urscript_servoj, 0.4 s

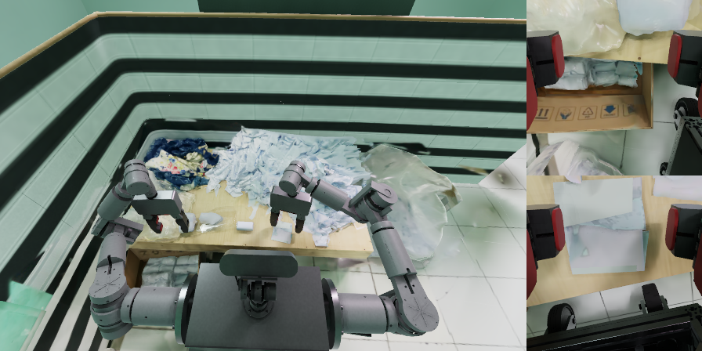R joints 3 98 16 -59 -96 -105 -99, 439 -119 388, -1 0 -100, -26 -96 0, 106. L joints -149 -61 127 -112 -73 133 -67, 380 437 434, -1 1 -100, 2 -100 -1, 106. Camera -113 -12 1471, 63 1 -78, 3 -100 1
servoj([0.0453, 1.7058, 0.2817, -1.0340, -1.6709, -1.8271, -1.7235]) # right
rq_move(0) # right
servoj([-2.5952, -1.0650, 2.2086, -1.9496, -1.2690, 2.3170, -1.1664]) # left
rq_move(0) # left

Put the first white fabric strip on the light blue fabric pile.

servoj([0.0480, 1.7012, 0.2829, -1.0307, -1.6697, -1.8295, -1.7327]) # right
rq_move(1) # right
servoj([-2.5928, -1.0679, 2.2113, -1.9550, -1.2709, 2.3171, -1.1737]) # left
